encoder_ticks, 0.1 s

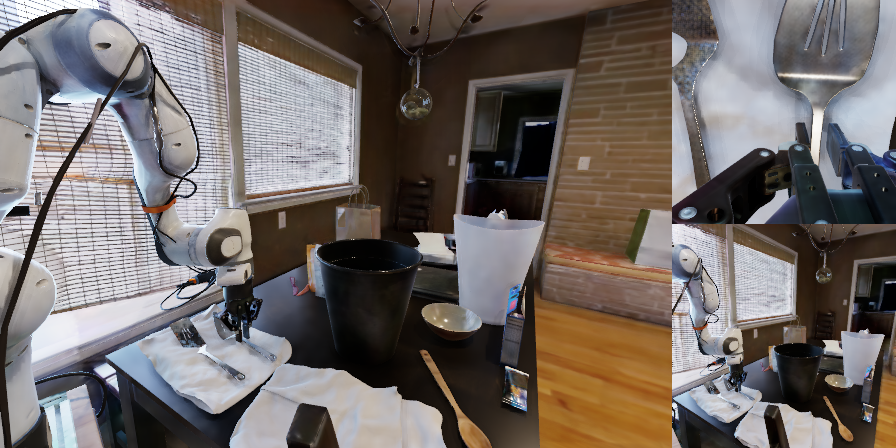R joints 30 17 -8 -142 -5 157 108, 434 163 38, -1 -7 -100, 99 14 -2, 20. Camera 85 -525 510, 70 68 -21, 70 -71 1
2387,2245,1958,430,1994,3838,3282,20

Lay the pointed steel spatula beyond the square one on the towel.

2398,2247,1948,426,1978,3852,3294,34
